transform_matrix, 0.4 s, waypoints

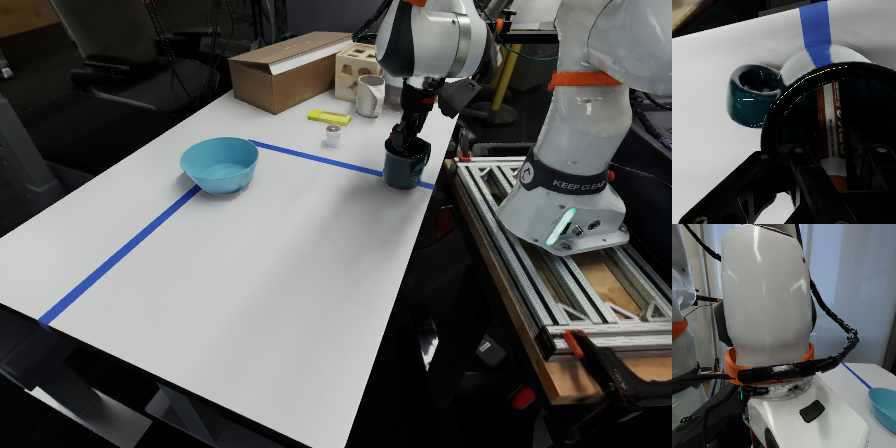R 213 -238 73, 7 -8 -99, 60 80 -2, 33. Camera 414 509 521, -5 -74 -67, -100 5 2
matrix: -0.796 0.601 0.069 0.213 0.596 0.799 -0.083 -0.238 -0.105 -0.024 -0.994 0.073; gripper: 0.033

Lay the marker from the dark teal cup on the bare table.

matrix: -0.789 0.610 0.072 0.215 0.607 0.792 -0.059 -0.232 -0.093 -0.002 -0.996 0.072
